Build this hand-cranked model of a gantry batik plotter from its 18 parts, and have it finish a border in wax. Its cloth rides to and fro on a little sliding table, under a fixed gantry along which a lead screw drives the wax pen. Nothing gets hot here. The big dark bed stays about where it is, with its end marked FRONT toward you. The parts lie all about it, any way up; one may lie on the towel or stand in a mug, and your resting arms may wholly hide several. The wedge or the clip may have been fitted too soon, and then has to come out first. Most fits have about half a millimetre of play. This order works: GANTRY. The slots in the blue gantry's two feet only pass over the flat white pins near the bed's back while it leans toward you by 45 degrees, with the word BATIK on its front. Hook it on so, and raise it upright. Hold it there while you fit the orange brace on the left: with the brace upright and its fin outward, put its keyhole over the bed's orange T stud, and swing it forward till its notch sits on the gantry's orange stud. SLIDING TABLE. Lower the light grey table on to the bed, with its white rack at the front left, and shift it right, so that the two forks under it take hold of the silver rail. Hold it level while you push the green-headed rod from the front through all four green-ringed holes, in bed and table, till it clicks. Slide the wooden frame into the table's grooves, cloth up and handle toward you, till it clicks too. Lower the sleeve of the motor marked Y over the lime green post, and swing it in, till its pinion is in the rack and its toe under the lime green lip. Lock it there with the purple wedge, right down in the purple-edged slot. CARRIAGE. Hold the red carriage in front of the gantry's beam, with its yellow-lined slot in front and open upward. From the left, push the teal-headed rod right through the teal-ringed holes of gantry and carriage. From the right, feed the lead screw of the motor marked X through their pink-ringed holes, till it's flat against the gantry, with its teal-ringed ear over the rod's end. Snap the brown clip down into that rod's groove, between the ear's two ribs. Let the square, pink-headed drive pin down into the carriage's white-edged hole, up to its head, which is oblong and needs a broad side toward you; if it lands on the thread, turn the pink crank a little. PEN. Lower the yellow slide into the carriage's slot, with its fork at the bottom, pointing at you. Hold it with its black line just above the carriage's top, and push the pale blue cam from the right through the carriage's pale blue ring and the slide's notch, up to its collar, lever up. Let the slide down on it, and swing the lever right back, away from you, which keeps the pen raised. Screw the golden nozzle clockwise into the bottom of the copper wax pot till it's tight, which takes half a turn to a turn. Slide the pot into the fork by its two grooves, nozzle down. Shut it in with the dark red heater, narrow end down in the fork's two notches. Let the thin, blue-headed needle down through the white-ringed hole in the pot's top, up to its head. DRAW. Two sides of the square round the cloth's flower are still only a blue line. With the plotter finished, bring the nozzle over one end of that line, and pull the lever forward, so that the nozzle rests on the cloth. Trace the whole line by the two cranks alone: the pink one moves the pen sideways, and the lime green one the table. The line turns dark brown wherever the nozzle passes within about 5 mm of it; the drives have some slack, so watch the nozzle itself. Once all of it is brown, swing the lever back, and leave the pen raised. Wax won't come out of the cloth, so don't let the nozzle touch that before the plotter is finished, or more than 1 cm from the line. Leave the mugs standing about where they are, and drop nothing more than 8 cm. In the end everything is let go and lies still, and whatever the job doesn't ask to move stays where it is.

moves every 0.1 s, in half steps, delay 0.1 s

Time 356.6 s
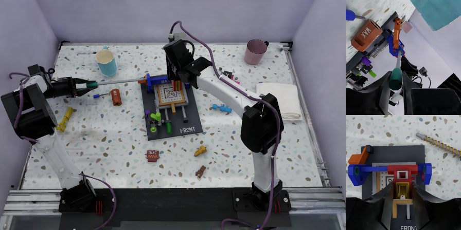C561 R503695407486567573598501517032 L423709400579540546491432573018

L494494499
L496494500
L500494500
L502494501
